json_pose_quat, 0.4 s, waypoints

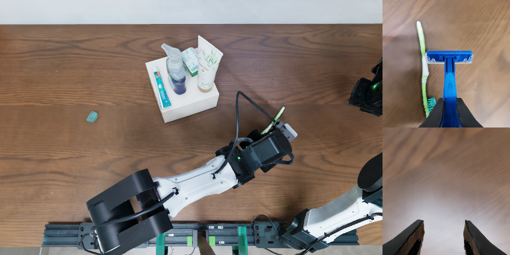R 359 -455 132, 16 -8 -98, -48 -88 0, 31. L 250 -199 104, 46 -57 -69, -78 -63 0, 10. Camera 65 33 788, 32 0 -95, 0 -100 0
{"right": {"position": [0.359, -0.455, 0.132], "rotation": [0.022, 0.965, -0.246, 0.086], "gripper": 0.031}, "left": {"position": [0.250, -0.199, 0.104], "rotation": [0.172, 0.830, -0.394, 0.357], "gripper": 0.010}}

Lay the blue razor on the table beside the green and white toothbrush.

{"right": {"position": [0.359, -0.455, 0.133], "gripper": 0.032}, "left": {"position": [0.269, -0.275, 0.097], "rotation": [0.177, 0.821, -0.407, 0.360], "gripper": 0.003}}
